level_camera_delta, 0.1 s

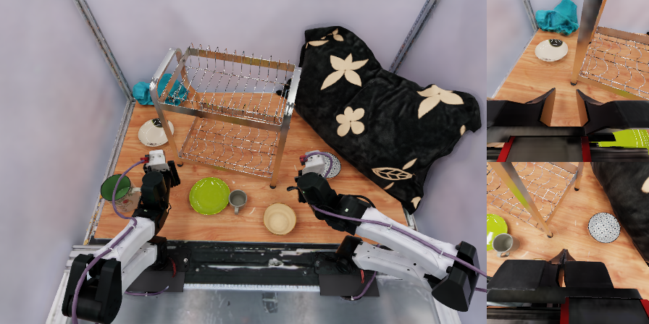R 175 794 393, -15 51 84, 98 -5 20, 0. L -287 840 479, -13 25 96, 99 -1 13, 47. Camera 942, -1 86 51, 100 2 0

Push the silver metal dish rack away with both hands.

R432512493504502484500 L508486486487501498493
